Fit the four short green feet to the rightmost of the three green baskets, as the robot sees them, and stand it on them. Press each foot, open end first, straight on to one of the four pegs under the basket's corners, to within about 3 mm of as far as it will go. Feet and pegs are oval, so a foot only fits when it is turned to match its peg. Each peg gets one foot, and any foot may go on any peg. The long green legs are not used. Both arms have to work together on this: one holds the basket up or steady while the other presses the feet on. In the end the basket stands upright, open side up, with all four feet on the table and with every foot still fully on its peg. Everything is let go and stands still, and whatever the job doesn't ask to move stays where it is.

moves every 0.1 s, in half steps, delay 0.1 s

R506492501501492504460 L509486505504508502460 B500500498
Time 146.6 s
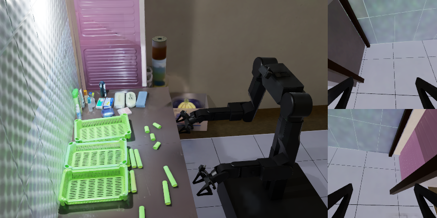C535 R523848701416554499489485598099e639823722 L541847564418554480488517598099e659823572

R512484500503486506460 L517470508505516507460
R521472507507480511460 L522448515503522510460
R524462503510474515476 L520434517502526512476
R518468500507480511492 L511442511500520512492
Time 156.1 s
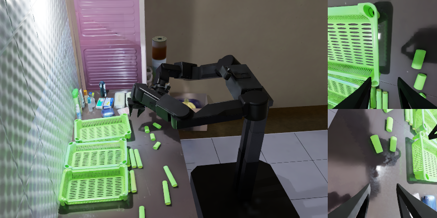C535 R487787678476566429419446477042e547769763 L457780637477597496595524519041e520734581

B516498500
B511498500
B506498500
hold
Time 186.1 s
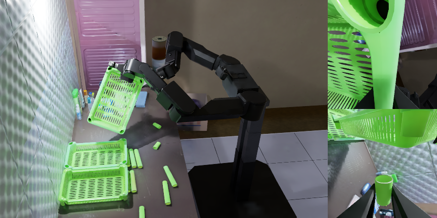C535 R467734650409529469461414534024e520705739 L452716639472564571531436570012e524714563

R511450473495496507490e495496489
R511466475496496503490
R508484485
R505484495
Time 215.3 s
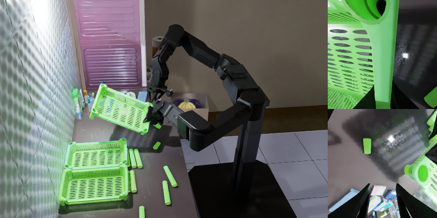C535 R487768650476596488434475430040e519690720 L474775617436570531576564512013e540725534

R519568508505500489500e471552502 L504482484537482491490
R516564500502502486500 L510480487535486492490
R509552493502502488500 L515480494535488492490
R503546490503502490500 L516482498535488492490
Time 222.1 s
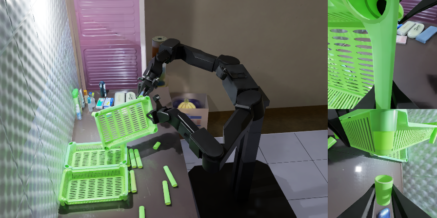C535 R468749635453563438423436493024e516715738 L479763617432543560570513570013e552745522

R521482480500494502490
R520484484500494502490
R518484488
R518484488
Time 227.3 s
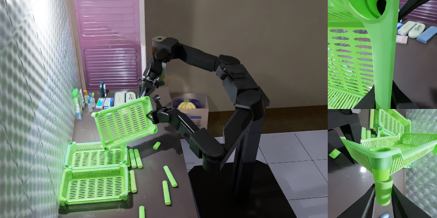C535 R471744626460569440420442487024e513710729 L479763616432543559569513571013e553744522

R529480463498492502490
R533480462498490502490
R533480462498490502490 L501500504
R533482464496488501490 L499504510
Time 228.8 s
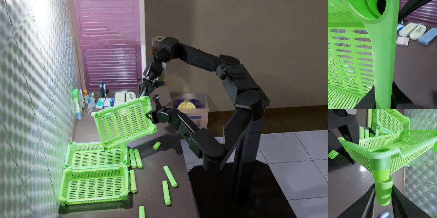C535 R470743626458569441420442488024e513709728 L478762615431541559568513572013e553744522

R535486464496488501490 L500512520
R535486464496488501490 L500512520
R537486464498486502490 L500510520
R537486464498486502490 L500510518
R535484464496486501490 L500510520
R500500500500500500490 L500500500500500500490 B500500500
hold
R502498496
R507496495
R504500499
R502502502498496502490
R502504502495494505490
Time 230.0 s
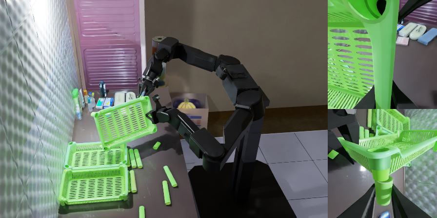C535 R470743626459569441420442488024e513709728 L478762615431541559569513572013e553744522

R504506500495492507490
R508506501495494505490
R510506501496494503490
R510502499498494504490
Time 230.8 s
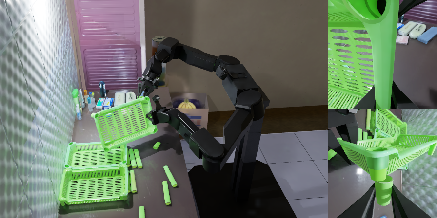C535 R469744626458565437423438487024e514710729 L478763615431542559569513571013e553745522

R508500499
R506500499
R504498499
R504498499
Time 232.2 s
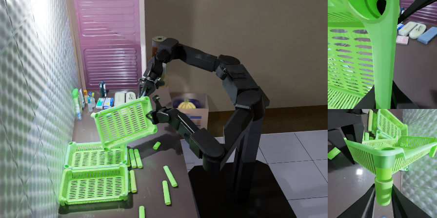C535 R471745626459565436424437486024e514711731 L478762615431542559569513571013e553745522

R489508511
R486506512
R489504511
R489504511
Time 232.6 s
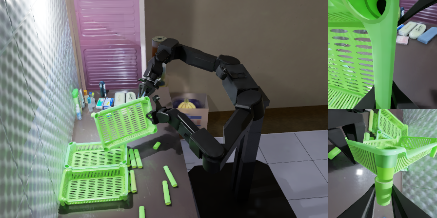C535 R471745627459565435424437485024e514712731 L478762616431542559569513571013e553745522

R489504509
R489502509
R489504509
R491502507
R491502505
R496500501
R496500501
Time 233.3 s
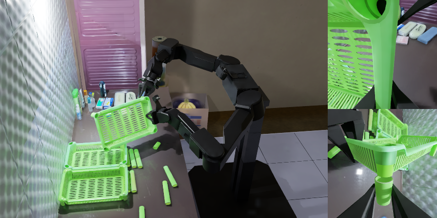C535 R470745627459565436424437486024e514712731 L478762616431542559569513571013e553745522

R496500501
R496500501
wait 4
R500500496
R503498492
R508496487
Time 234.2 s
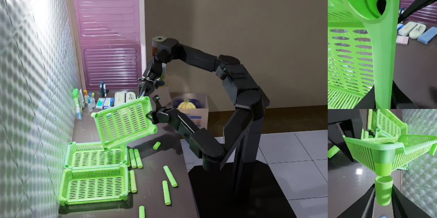C535 R470745627458565436423437487024e514712731 L478762616431542559569513571013e553745522

R510494483
R515490478
R522486470
R529482463
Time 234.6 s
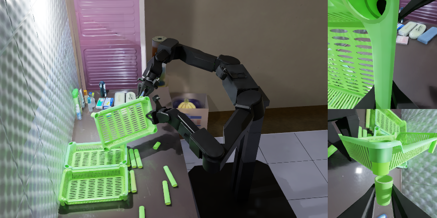C535 R469745627457565438423437488024e514712730 L478762616431542559569513571013e553745522

R531480461
R526480469
R528480469498494500490
R530480465498492500490
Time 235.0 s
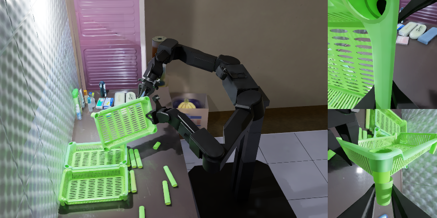C535 R470745625456566439422438489024e513711728 L478762615431542559569513572013e553745522

R535476462498490502490
R537474458498490502490
R538476456498488502490
R539478458498488502490 L499504506
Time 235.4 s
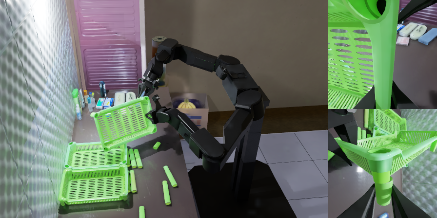C535 R469744625455566440422438490024e513711728 L478761615430541559568513572013e553745522

R539480458498488502490 L497508512
R539482460498486502490 L496512516
R541482461498486502490 L498512518
R541482461498484500490 L500512516
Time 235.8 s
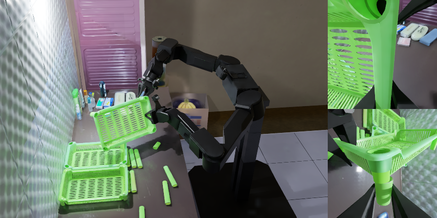C535 R469744625454566441422438492024e513710728 L477761615429541558567514573013e553745522

R543482459498484500490 L502512516
R543482459496484501490 L502512514
R543482459496486501490 L502512514
R543482459496486501490 L502512514
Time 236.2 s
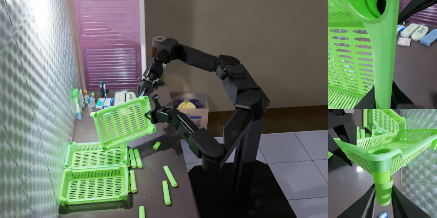C535 R468744625454566441422438491024e513710728 L477761615429540558567513573013e552745522

R545482459498484502490 L502512514
R545482459498484502490 L502512514
R545482459498484502490 L502512514
R545482459498484502490 L502512514
R545482459498484502490 L504512515
R545482459498484502490 L504512515
R545482459498484502490 L504512515
R500500500500500500490 L500500500500500500490
hold
R502498496
R507494493
R507494493
R502500502
R496504514
R491508523
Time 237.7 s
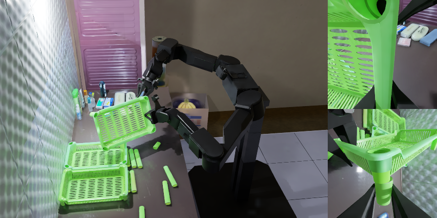C535 R469744625455566440422438491024e513711728 L477762615429541558567513573013e552745522

R487510527
R489512523
R492512517
R490508517
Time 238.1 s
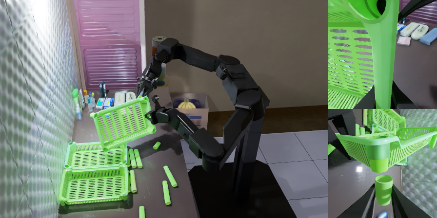C535 R467745629455566440422438491024e514711731 L477762615430541558568513572013e552745522

R490508519
R488510519
R490512519
R492510515
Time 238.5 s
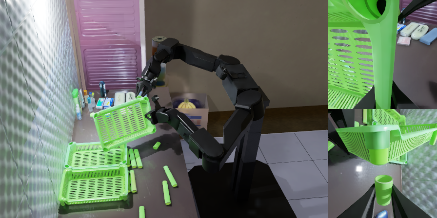C535 R466746631455566439422438491024e514712732 L477762615430541558568513572013e552745522

R495506511
R495502505
R497502506
R497502506
R498502504
R498502504
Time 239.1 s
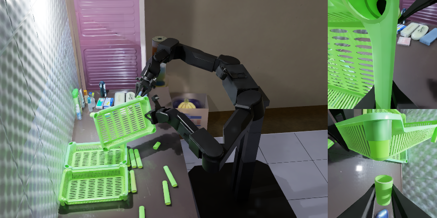C535 R465747632455566440422438491024e515712733 L477762615430541558568513573013e552745522

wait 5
R500500498500496500490
R503500494500492500490
R503496488500492500490
R508494481500492502490
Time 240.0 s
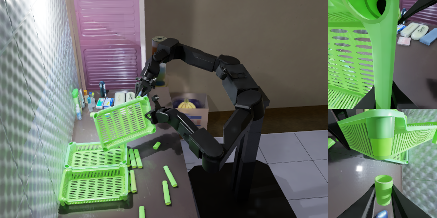C535 R465747632457566438422438488024e515712733 L477762615430541558568513573013e552745522

R513490475500494502490
R518488472
R522486466500494500490
R524486467500492500490
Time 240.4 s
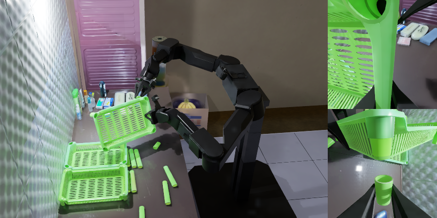C535 R465747631456566439423438488024e514712732 L477762615430541558568513573013e552745522

R526484469498492500490
R524480469498494500490
R524480469498494500490
R524482471498492502490
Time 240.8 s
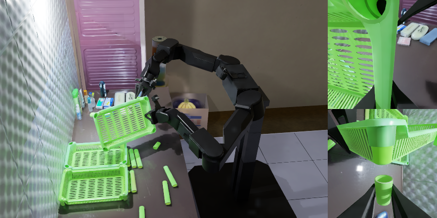C535 R466747629457567439422438488024e514712731 L477762615430541558568513573013e552745522

R523484477498492502490
R521486480500494500490
R521486480500494500490
R521484478498492502490
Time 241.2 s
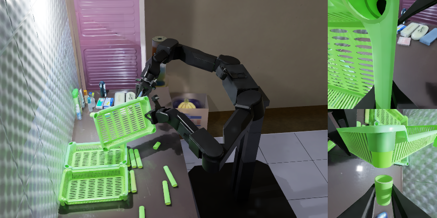C535 R466747629457567440422438488024e513712730 L477762615430541558568513573013e552745522

R521484478498492502490
R518488484
R513492490
R507494495
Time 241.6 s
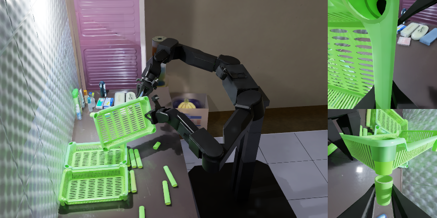C535 R468745627458566438423438486024e513711730 L477762615430541558568513573013e552745522

R504498497
hold
hold
hold
hold
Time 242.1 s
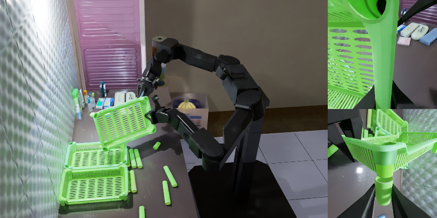C535 R469745626458566438423438486024e513711729 L477762615430541558568513573013e552745522

hold
R500498498
R500496498
R502494496
R503492494
R502496496
R502498496
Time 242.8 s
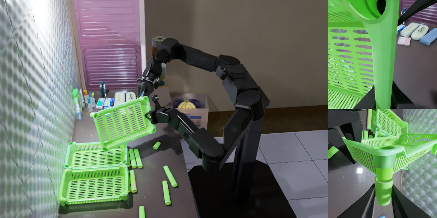C535 R469744625458566437423438486024e513710729 L477762615430541558568513573013e552745522

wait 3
R498498500
R500498498
R500496496
R500494496
R503492492
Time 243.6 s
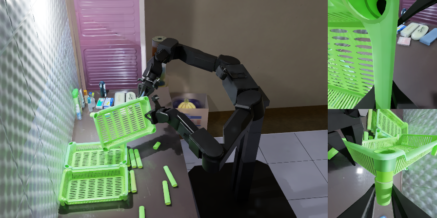C535 R470744625458566437423438486024e513710728 L477762615430541558568513573013e552745522

R505492489
R512488483
R515486480
R512490483
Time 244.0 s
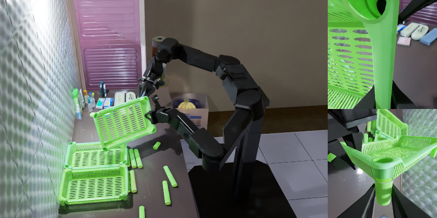C535 R470743623457566439423438487024e513709727 L477762615429541558567513573013e552745522

R514490482
R517488478
R521486474
R524484471498494500490
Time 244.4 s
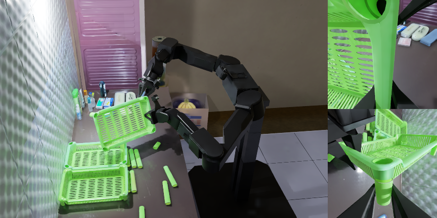C535 R470742623456567440422438488024e513709726 L476761615429540558567513573013e552745522

R524486471498492500490
R524488471498492502490 L499506506
R524488473498492502490 L495508509
R524490473498490502490 L494510515
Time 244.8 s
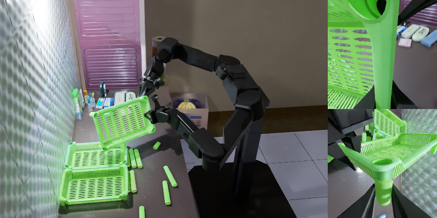C535 R470742622455567441422438489024e513708725 L476761615428539558566514573013e552745522

R525490475498490502490 L496512518
R525490475498490500490 L498512516
R523492477498492500490 L501510512
R523492477498492500490 L501508512
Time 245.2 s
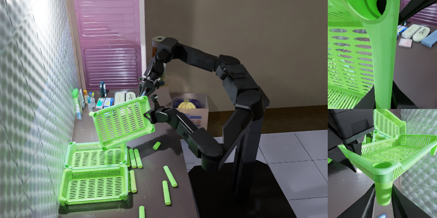C535 R470741622456567440422438489024e513708725 L475761615428540557567514573013e552745523

R523492477498492500490 L501508512
R523492477498492500490 L501510512
R523492477498490500490 L501508512
R523492477498490502490 L501508512
R521492476498492502490 L501508512
R521492476498492502490 L501508512
R523492477498490500490 L501508512
R523494477498490500490 L501508512
R521492476498492502490 L501508512
R518496482498492502490 L501508512
R515498490498492502490 L501508512
R511502495498492502490 L501508512
R508506501498492500490 L501508512
R508506499500494500518 L501508512
R506504497500496500518 L501508508
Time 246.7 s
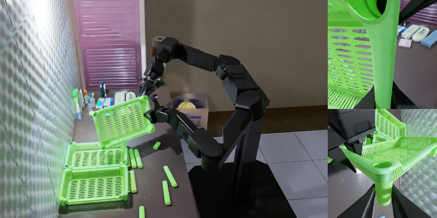C535 R471741622457566439423438487024e513708726 L476761616429539558567514573013e551745523

R507504495500496500517 L499508508
R500506500
R500504500 L497496494
L497496494
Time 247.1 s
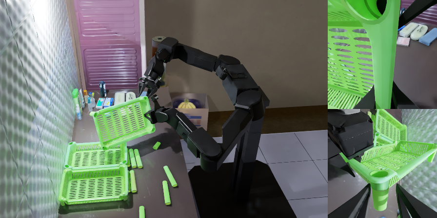C535 R472741622458566438423438486041e513708726 L476763618430541558568513572013e550745524

L497498494
R505494511 L497498494
R507488521 L497498494
R514478536 L497498494
R516470546 L499496496
R518478547499504494500 L490486501502502496490
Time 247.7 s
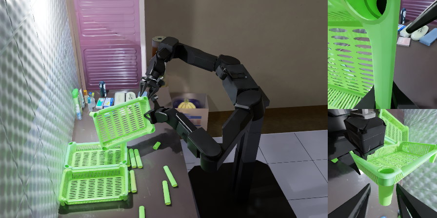C535 R475739625460567437423438484041e514708729 L475763617430541558568513572013e550745524

R525494539497508488500 L479476504503506492490
R536530519500508482500 L461460503506506487490
R542552503503506476500 L452442510507506489490
R541562497505504476500e486536498 L454440516507506493490
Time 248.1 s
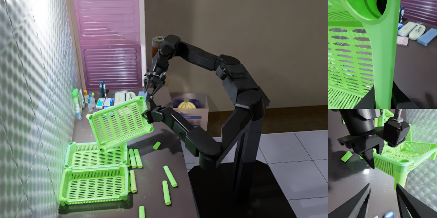C535 R482740628465570438416447488041e515709732 L471759617436545562572505569013e548743525

R531570490507506477500e481540488 L461446519505506489490
R533572476503506474500 L461446519506506485490
R532560470504504480500 L463442522505506489490
R528566471509506479500 L465440526505504489490
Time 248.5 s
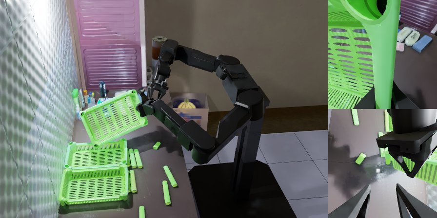C535 R487752624472576441409459491041e512715729 L464751620444549567575496566013e542738531

R524574471511508477500 L470442529506504485490e463478538
R520570472511506479500 L474446531505504489490e465480538
R512570471513510479500 L479442538508504487490
R500570470515514480500 L483442536504504482490
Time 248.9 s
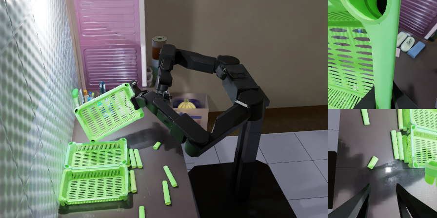C535 R493764618480583448404472492041e508719720 L459744625452554569575484564013e536734537

R495562473512512481500e482536451 L484444534503502488490
R491564473514516482500e482540447 L487442541506502487490
R485566472517522480500 L493446543505502478490
R489546474512514485500 L492456535503500488490
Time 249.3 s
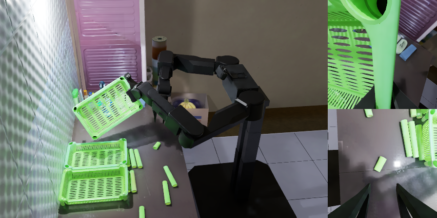C535 R494775611487590457401485499041e505724710 L456736630460558570572473564013e531729544

R487546478514516486500 L497452538504500486490
R480556483521526480500 L502458536505500478490
R479560477525530481500 L499452542505498476490e476472547
R487554478526526483500 L505452545505498476490
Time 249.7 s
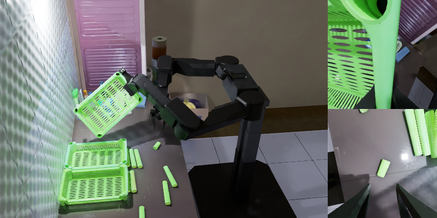C535 R493783606492595470401495509041e503727700 L455730636466562571565461565013e527724551

R483532492515518490500 L506466533506500487490
R478530497515524492500 L505472525504496486490
R482532502522530489500e504480452 L506474521505494478490
R488530497517520490500e506472452 L507472525502498486490
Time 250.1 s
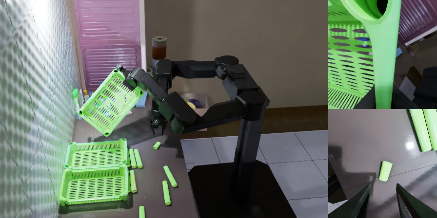C535 R493790604499598482403503524041e503727690 L455727639472564571555450567013e525722556

R482518500518518498500 L508472531503498488490
R473508505516526498500 L509476525504496486490
R477516503517524496500 L507478523504496486490
R488520501515516496500e509476461 L509476523504498484490
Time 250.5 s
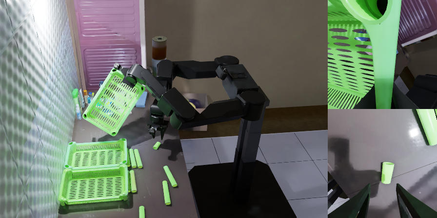C535 R493792602499600493406502534041e504724682 L455724642475565571547444568013e524718560

R486520502510516497500e510474465 L511474526504496484490e499466522
R475512509511514505500 L509474525504494484490e499468524
R479506507506512501500 L508480517499496492490
R483506508504508500500 L506490515
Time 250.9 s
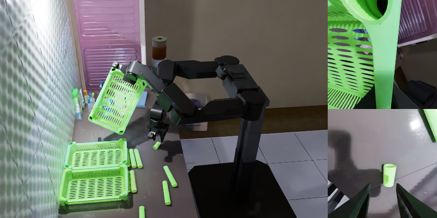C535 R493795602500600497408501540041e505722677 L456721644478566572537438569013e524715562

R487504508504506500500e503488494 L508492513
R487504508504506500500e503488494 L509492511
R485500506504504502500 L509492511
R483498504 L507492511
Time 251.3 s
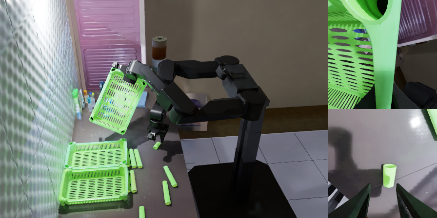C535 R492796602501600499409501541041e506722676 L456721645478566572537437569013e523715563

R487498506 L505494509
R491500505 L503498504
R496500503
hold
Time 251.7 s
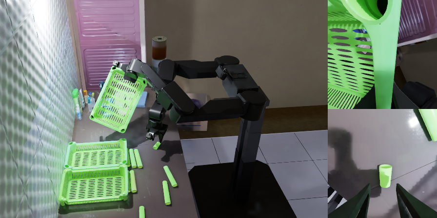C535 R491796603500600499409500542041e506721675 L457720646479566572538437568013e523714564

hold
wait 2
R498520504
R497542510500498500500
R497552510
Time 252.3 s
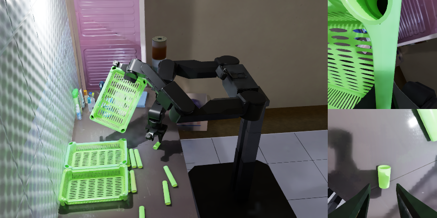C535 R490797603499600498409500542041e506722675 L457720646479566572538437568013e523714564

R501558508
R500544504
R500530504
R500518500
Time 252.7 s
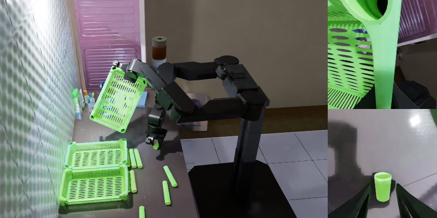C535 R490805604500600499409501542041e505726675 L457720646479566572538437568013e523714564

R502512500
R502510500500498500495e503496494
R502508498500498500495e503494492
R504506500502498500494
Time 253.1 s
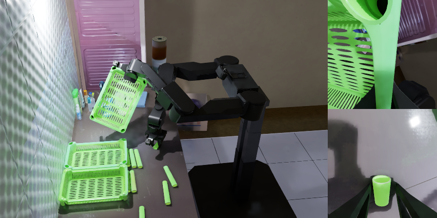C535 R489806604500600499409501542036e505727675 L457720646479566572538437568013e523714564

R508506497
R506504499500498500495
R504504499
R504504500500498500468
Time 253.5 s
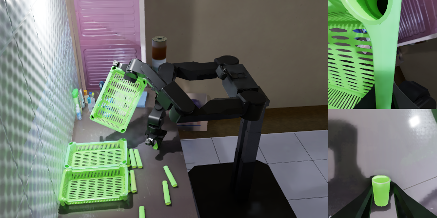C535 R490806604500600499409500542031e506726674 L457720646479566572538437568013e523714564

R504504500500498500470
R504504500500500498477
R504504500500500498477
R503484506500500500477
